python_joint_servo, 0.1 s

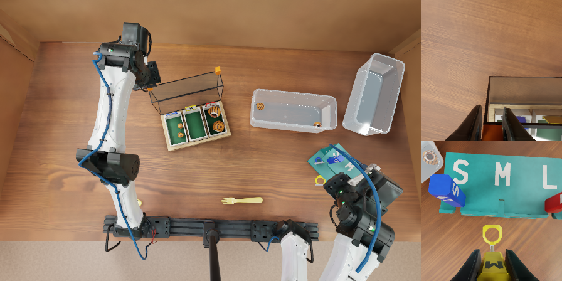R joints -31 51 53 -61 8 11, 176 -385 208, 36 -38 -85, -71 -70 2, 17. L joints -5 131 138 -82 -6 -20, 491 231 188, 25 8 -96, 29 -96 -1, 16. Camera 156 9 862, 20 0 -98, 4 -100 0
right.servo_j([-0.536, 0.891, 0.923, -1.058, 0.138, 0.198])
right.gripper.move(0.017)
left.servo_j([-0.095, 2.281, 2.407, -1.427, -0.100, -0.343])
left.gripper.move(0.016)

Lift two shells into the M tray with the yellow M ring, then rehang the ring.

right.servo_j([-0.343, 0.923, 1.017, -1.103, 0.202, 0.319])
right.gripper.move(0.002)
left.servo_j([-0.101, 2.286, 2.408, -1.444, -0.091, -0.333])
left.gripper.move(0.011)
